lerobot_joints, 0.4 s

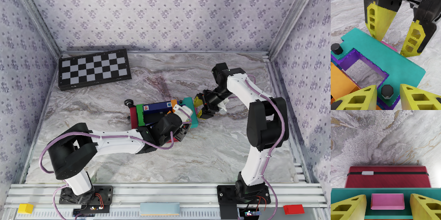R joints 11 108 81 -62 -35 92, 325 -141 99, -9 56 -83, -99 -16 0, 45. L joints -63 97 52 12 -18 -11, 266 -80 121, 65 -56 -51, -65 -76 0, 21. Camera -170 -2 953, 50 0 -86, 0 -100 0
{"right_j1.pos": 11.5, "right_j2.pos": 107.8, "right_j3.pos": 81.1, "right_j4.pos": -61.9, "right_j5.pos": -34.7, "right_j6.pos": 92.5, "right_grip.pos": 48, "left_j1.pos": -62.8, "left_j2.pos": 97.0, "left_j3.pos": 52.2, "left_j4.pos": 12.5, "left_j5.pos": -17.6, "left_j6.pos": -11.2, "left_grip.pos": 23}

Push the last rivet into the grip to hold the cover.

{"right_j1.pos": 11.5, "right_j2.pos": 107.8, "right_j3.pos": 81.1, "right_j4.pos": -61.9, "right_j5.pos": -34.7, "right_j6.pos": 92.5, "right_grip.pos": 48, "left_j1.pos": -64.2, "left_j2.pos": 89.4, "left_j3.pos": 52.2, "left_j4.pos": 4.5, "left_j5.pos": -18.9, "left_j6.pos": -12.0, "left_grip.pos": 23}
